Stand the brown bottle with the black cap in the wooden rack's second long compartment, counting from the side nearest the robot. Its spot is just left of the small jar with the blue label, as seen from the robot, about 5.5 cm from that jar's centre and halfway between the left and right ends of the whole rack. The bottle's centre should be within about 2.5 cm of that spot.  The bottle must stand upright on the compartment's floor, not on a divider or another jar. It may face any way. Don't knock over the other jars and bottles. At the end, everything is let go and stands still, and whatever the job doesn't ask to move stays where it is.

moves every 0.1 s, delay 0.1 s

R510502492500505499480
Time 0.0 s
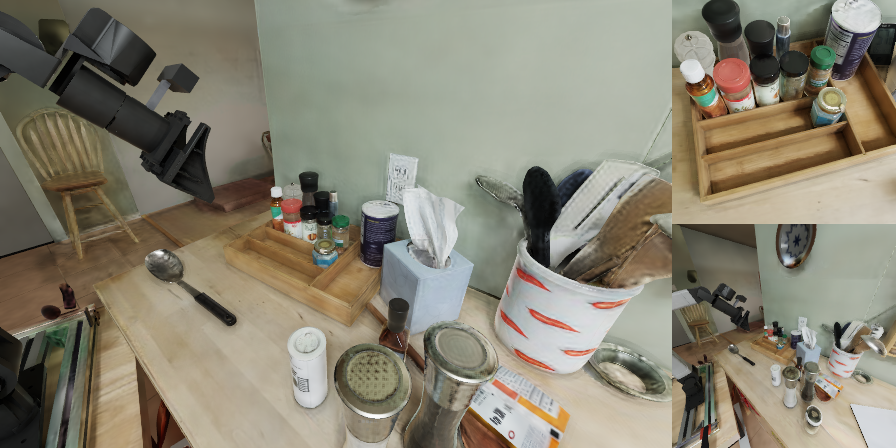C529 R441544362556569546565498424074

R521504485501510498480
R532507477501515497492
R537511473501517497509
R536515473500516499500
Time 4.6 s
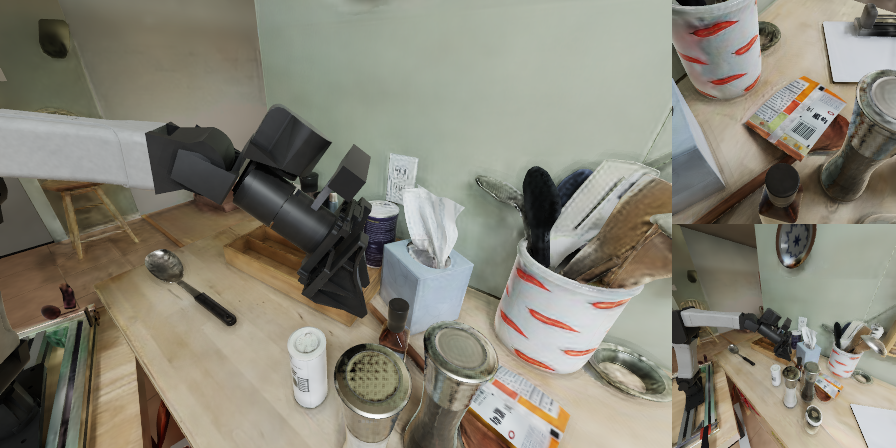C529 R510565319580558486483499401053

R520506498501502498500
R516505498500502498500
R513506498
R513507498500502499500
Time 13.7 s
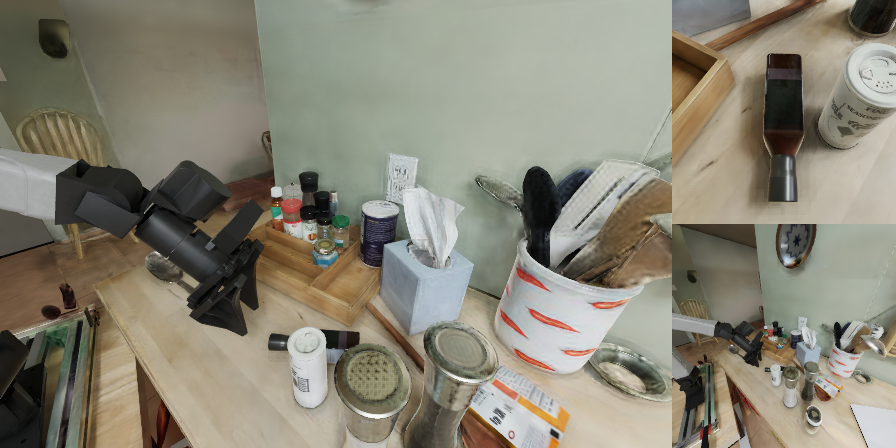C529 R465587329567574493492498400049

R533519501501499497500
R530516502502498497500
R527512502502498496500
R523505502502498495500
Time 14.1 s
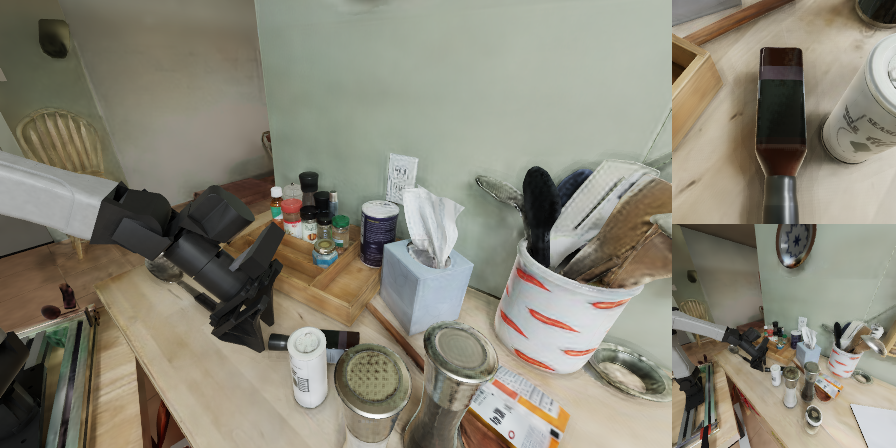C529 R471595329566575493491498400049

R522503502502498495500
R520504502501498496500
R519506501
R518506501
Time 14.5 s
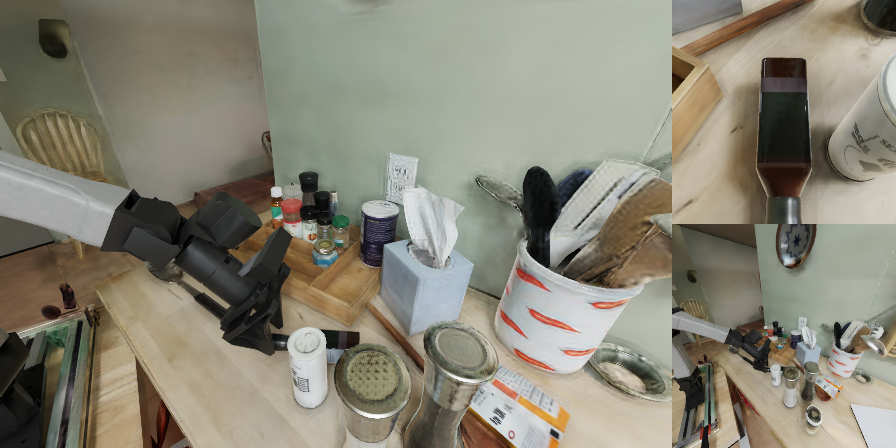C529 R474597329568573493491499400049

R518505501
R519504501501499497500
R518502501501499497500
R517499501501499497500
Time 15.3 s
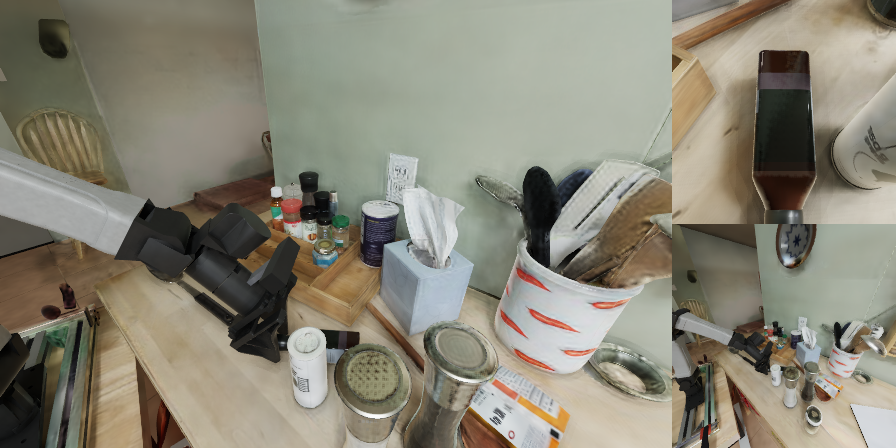C529 R476600328567574493491498400049

R513495502501499497500
R508496502
R504498502
hold
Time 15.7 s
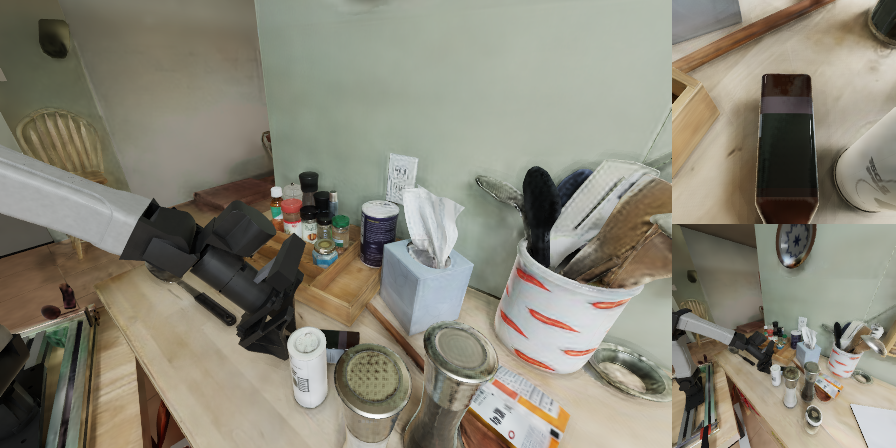C529 R480599329569572494492500400049

hold
hold
R499501500500500500460
R499501500500500500460
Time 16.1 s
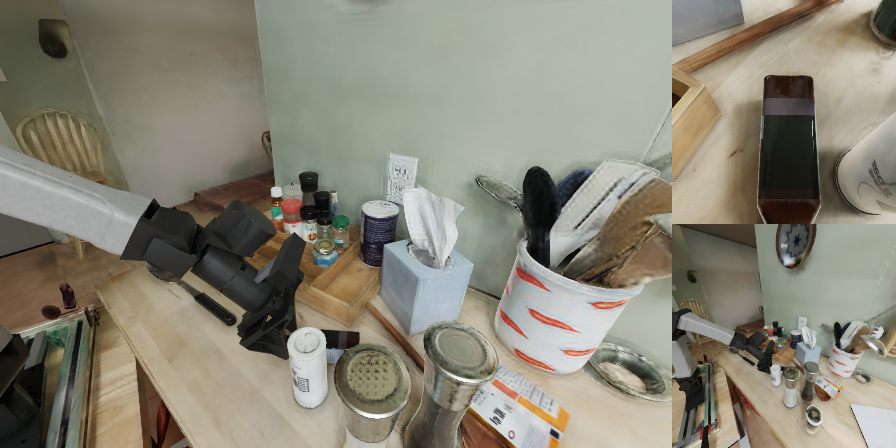C529 R480599329569572494492500400043

R499501500500500500464
R499501500500500500479
R499501499500500500479
R499501499500500500479
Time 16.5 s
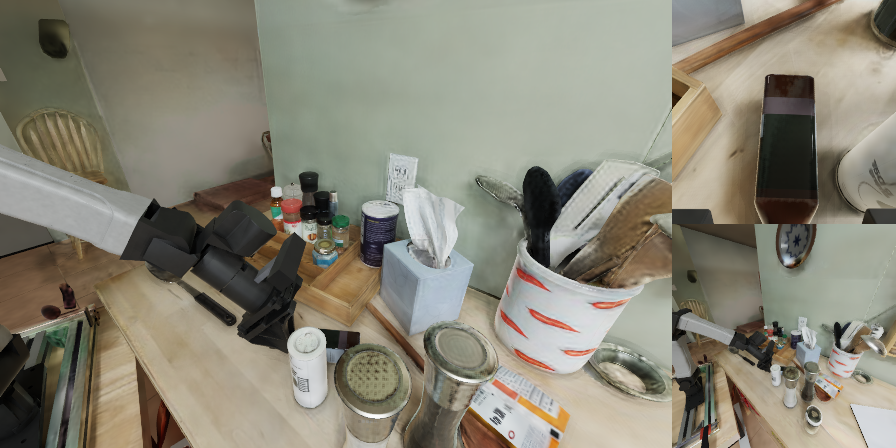C529 R480599329569572494492500400022

R495499503
R492497507500502500490
R485497513500507500490
R478496518500513501490
R474496520500519501490
R472496517500523501490
R474495511500526501490
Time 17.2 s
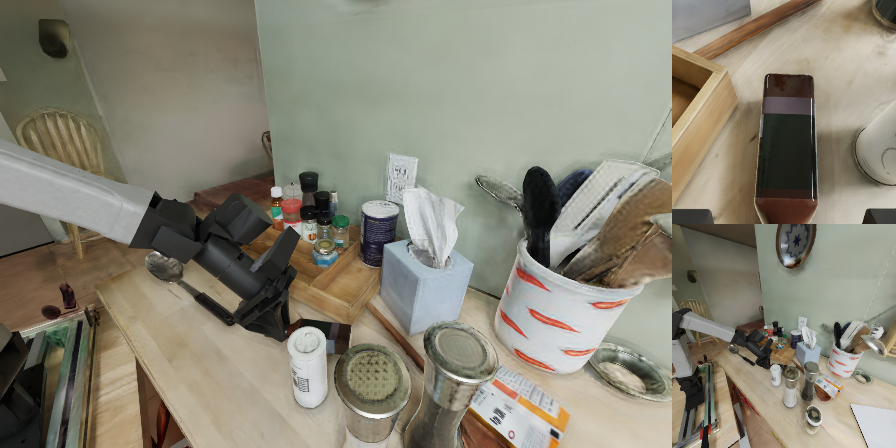C529 R476599335568572488484499401022

R478495506500528500490
R482495503499530499490
R485496501499530499490
R488496498498523498490
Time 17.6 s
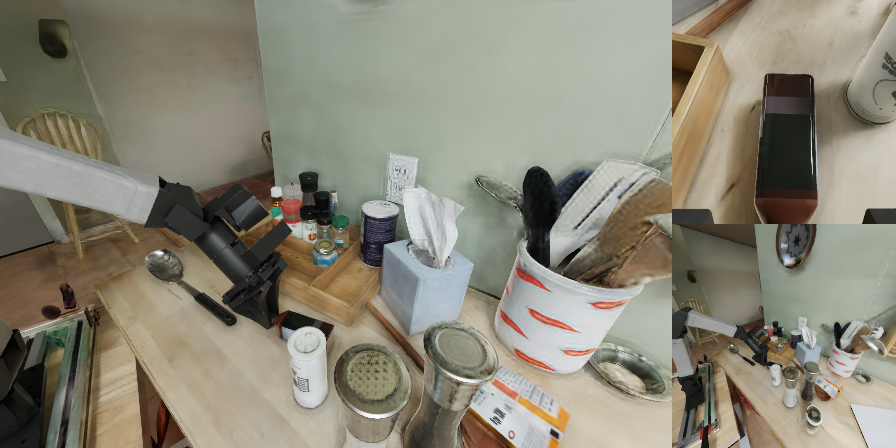C529 R470599341563573474462500407022

R488496496498521498490
R488497495497520499490
R489497498497519499490
R489498500497519499490
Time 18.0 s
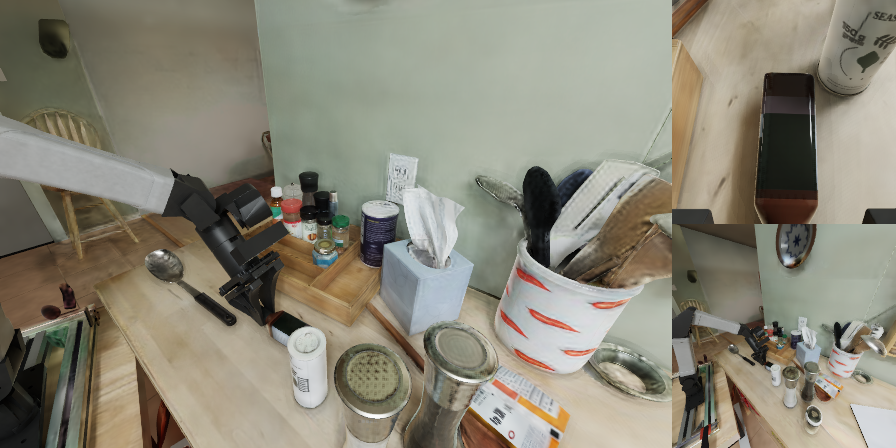C529 R467599342557574463446500416022

R488498499497518499490
R487499499497518499490
R488499497497514499490
R489499496497510500490
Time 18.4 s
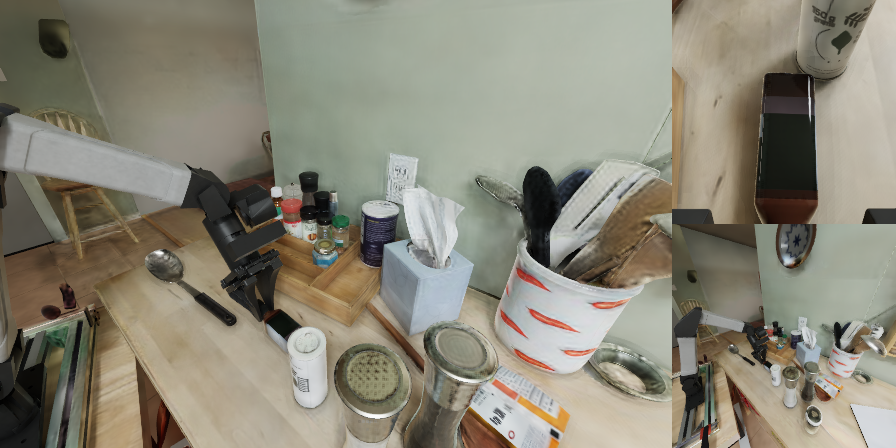C529 R466599344551573455433501426022

R491499494497506501490
R493499495496503501490
R494499496496502501490
R495499496497501501490
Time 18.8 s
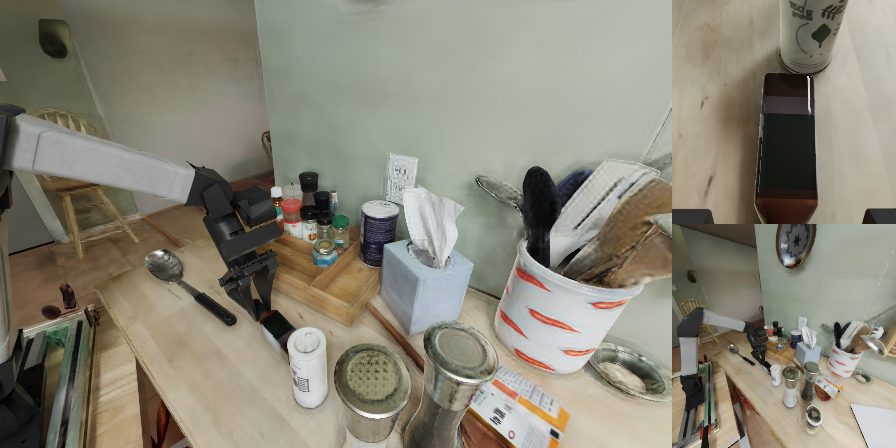C529 R465599343549573452429501430022

R496499497497501500490
R497499497
R499499498
hold
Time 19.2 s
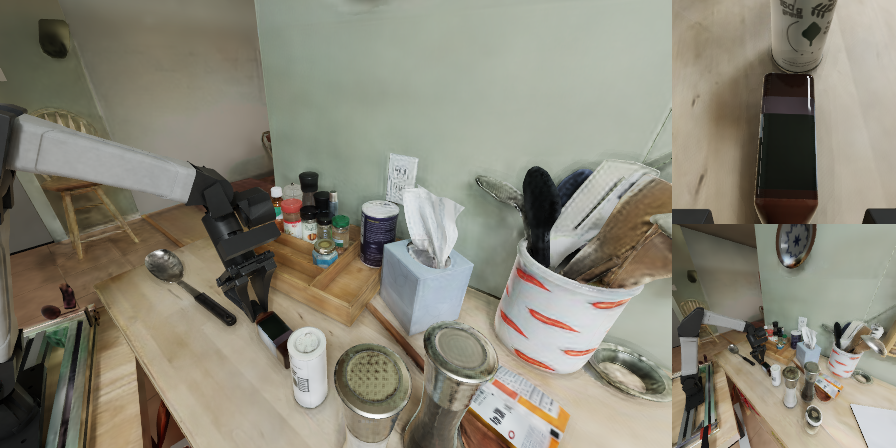C529 R463599343547572450428498430022

R501499499
R502499499
R502499499
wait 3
R501499500500500499524
R501500500500500500524
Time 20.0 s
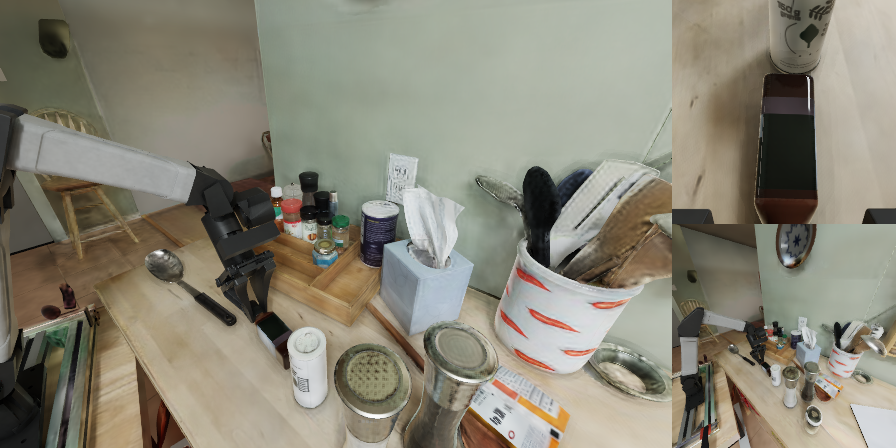C529 R463599342547572449428498431022

R501500501500500500523
R500501503
R499502504
R499502504
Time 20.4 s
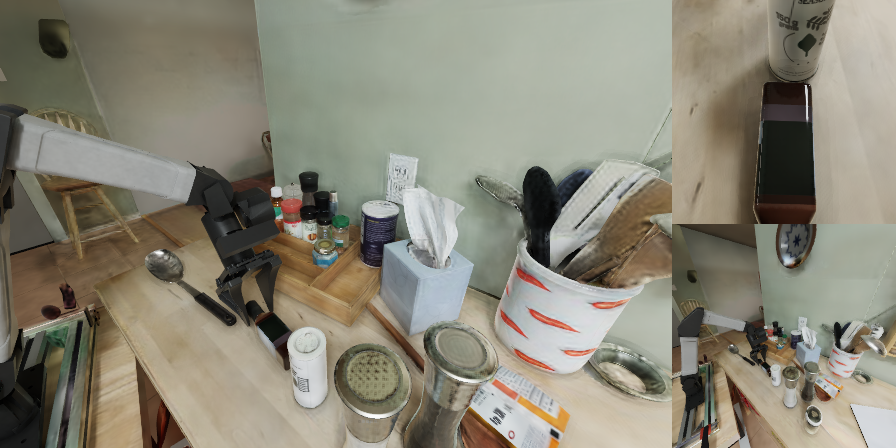C529 R464598342548570447428498431045

R499502504
R499495504507500505517
R499488504511500508517
R499478502515500513508
R498472497517500516500
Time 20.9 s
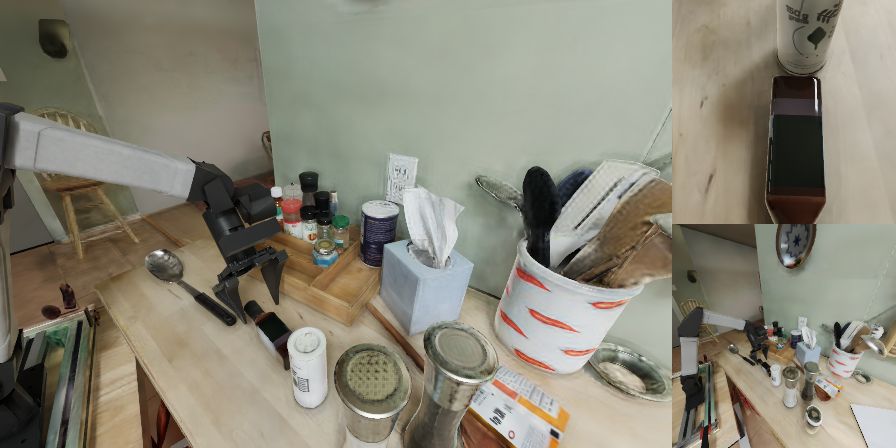C529 R464597344546575452428500430063

R497469491519499519500
R494471489520498521500
R493474487520497522500
R494477487520496523500
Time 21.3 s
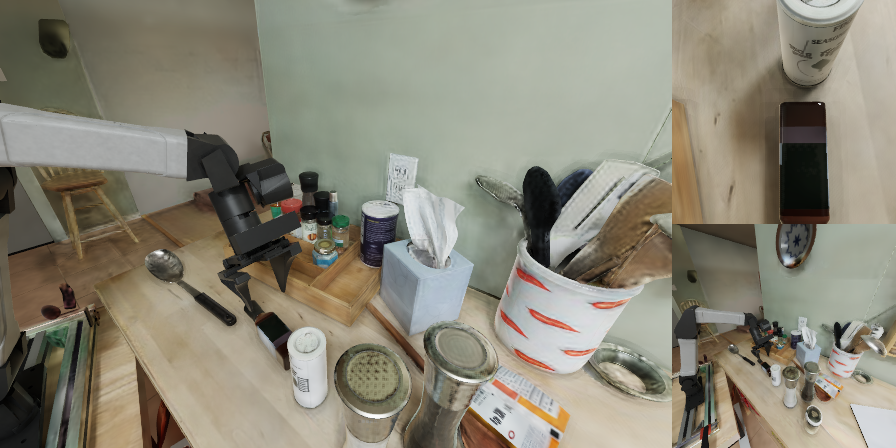C529 R469586342535588468426505433062

R490490492507475525500
R485501497496453525500
R480507500487436524500
R481505501484428522500
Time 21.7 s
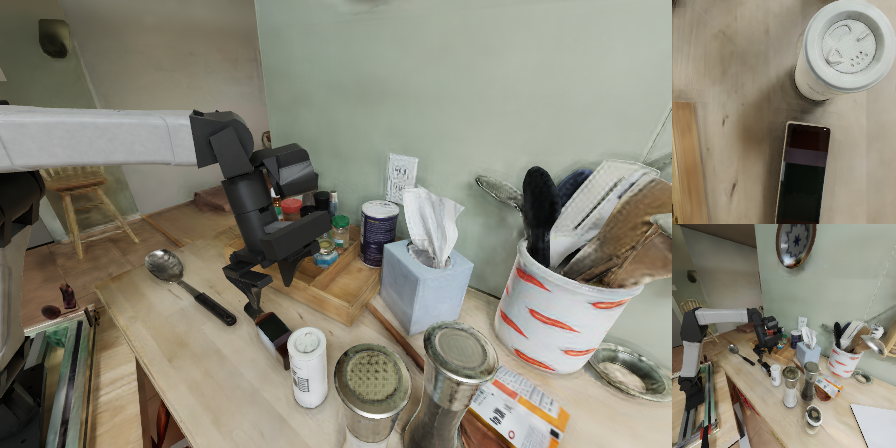C529 R471581338525595480441499419062

R485501499483425519500
R489499495483424518500
R492498493482424517500
R495499493482424517500
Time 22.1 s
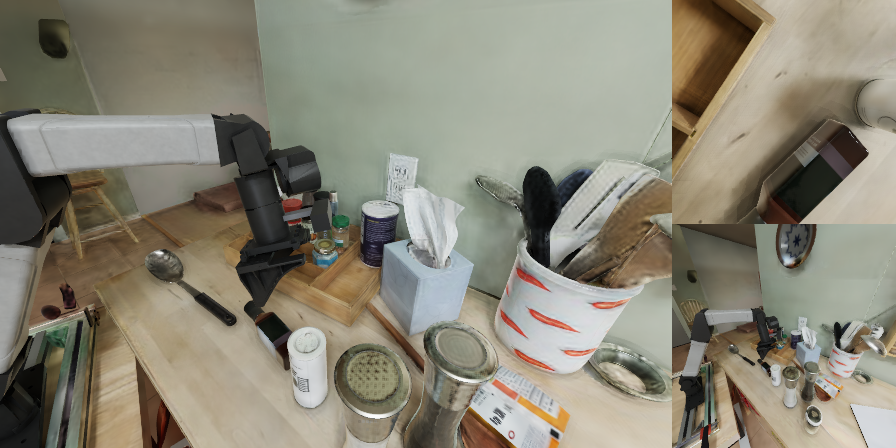C529 R468582340522596482509480403062

R497500493482424517500
R498500493481423516500
R498502492481423517500
R499500493481423515500
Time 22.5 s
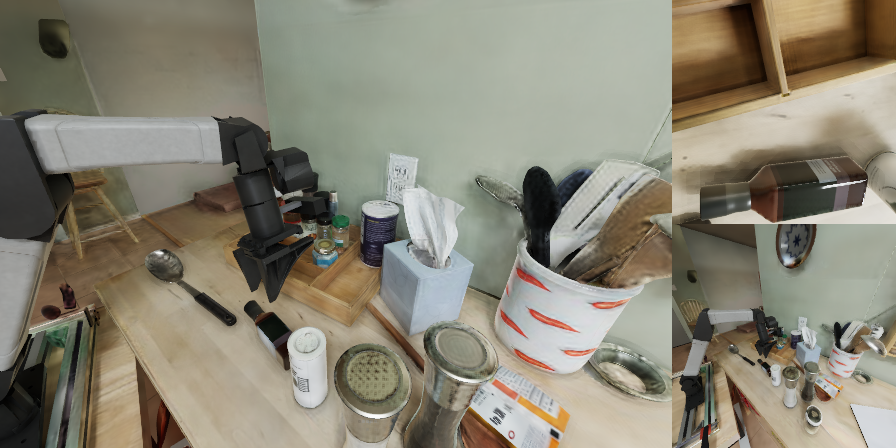C529 R466584340519596482575474439062

R503491495484423513500
R505486497486423511500
R506485498487423510500
R506489499486423511500
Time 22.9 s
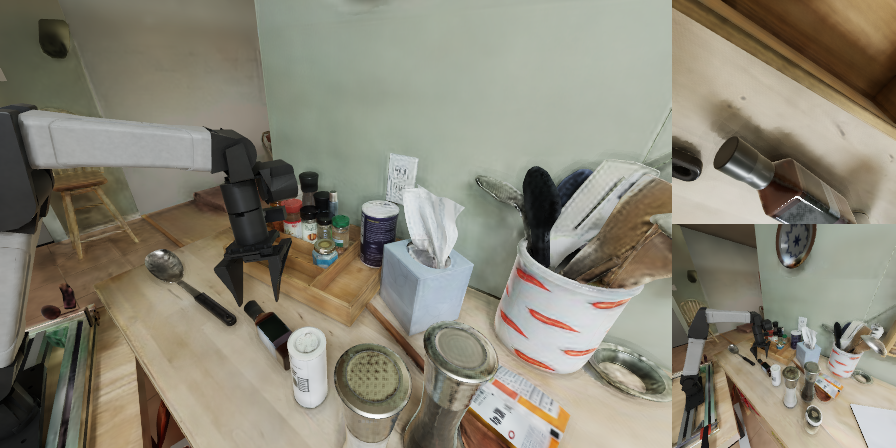C529 R465585338516597480598485510062

R506491500490444507500
R507493502494464503500
R506494503497481500500
R502495501499490499500
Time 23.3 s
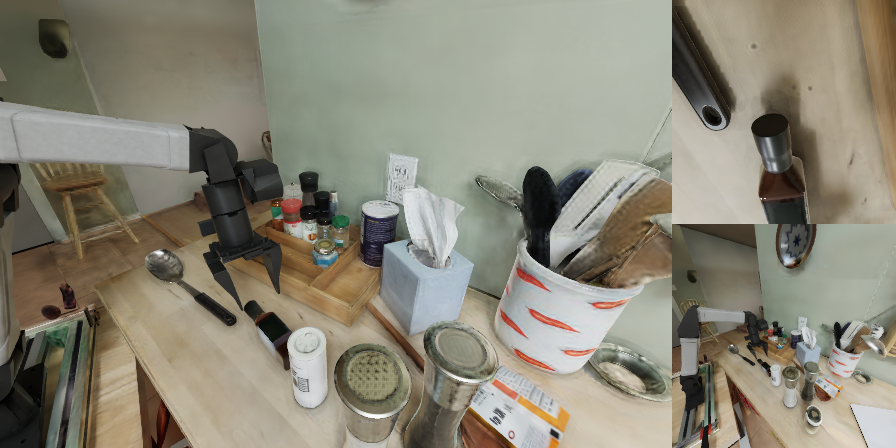C529 R466584338518597481581496558062

R500494498499495499500
R498495498499497499500
R498495497
R498495498
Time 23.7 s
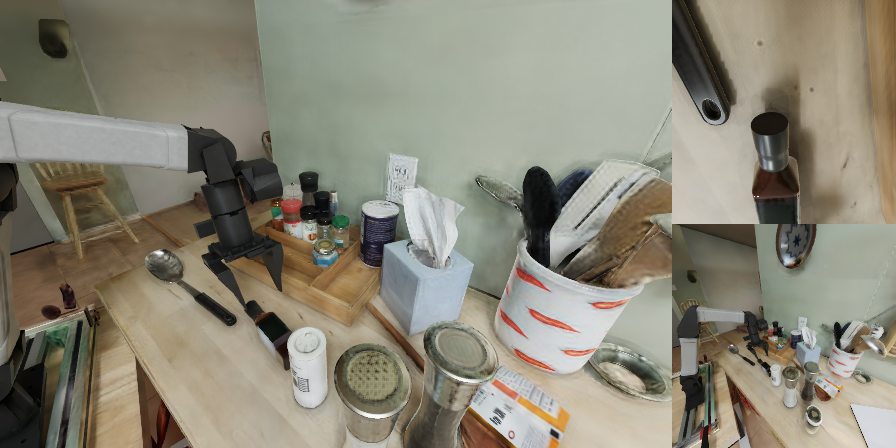C529 R467583338519597482577497563062

R499497499
hold
hold
hold
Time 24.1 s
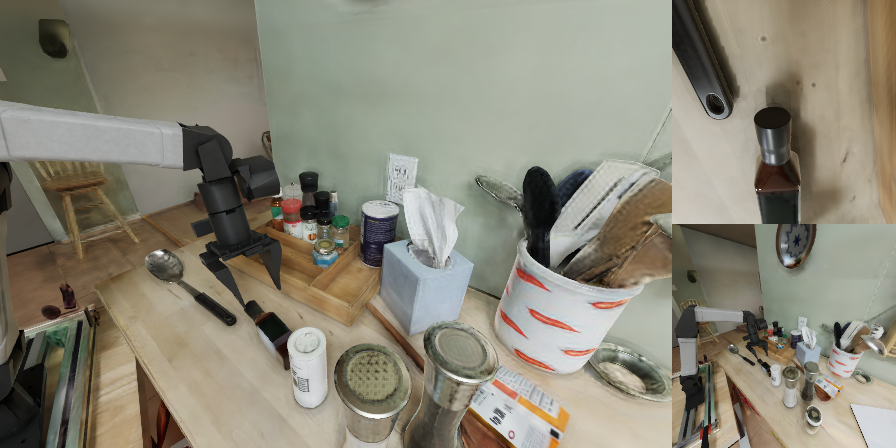C529 R467582338520596482577496564062

R502514496499498502500
R504525493498495504500
R505527493498495504500
R508525495499496503500
R511523496
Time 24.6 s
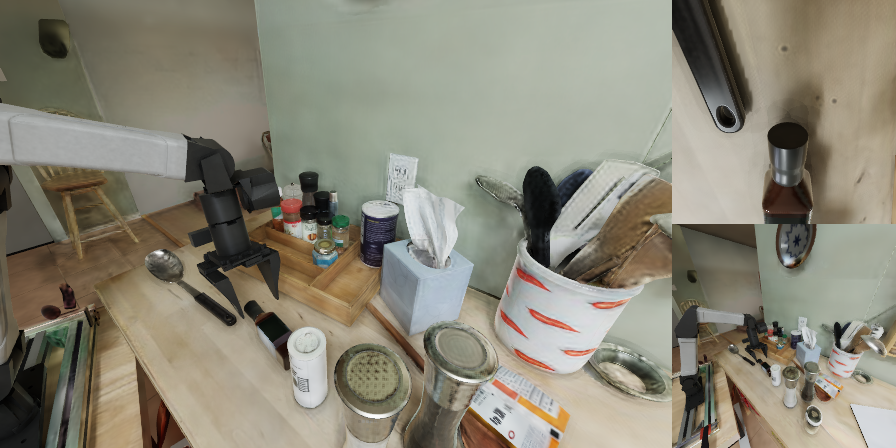C529 R466587337517596480574501567062

R510525495
R508526495
R507524496
R507520497
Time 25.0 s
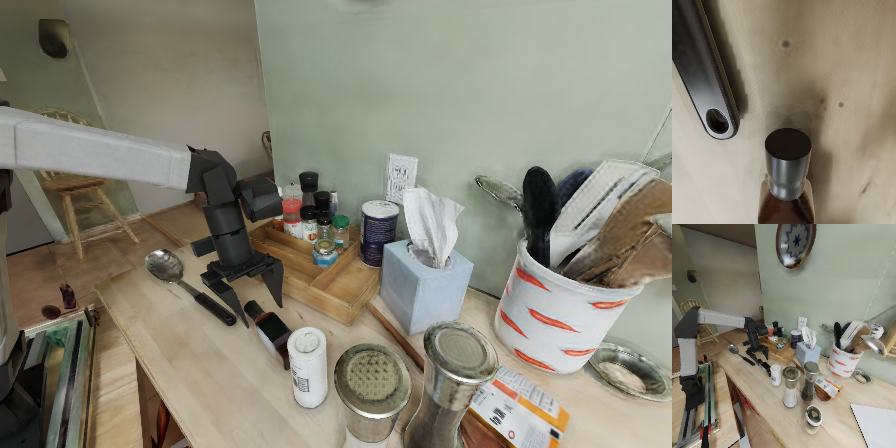C529 R467591336518596481573500568062

R507519498
R506520497
R505521496
R504523495500500503500
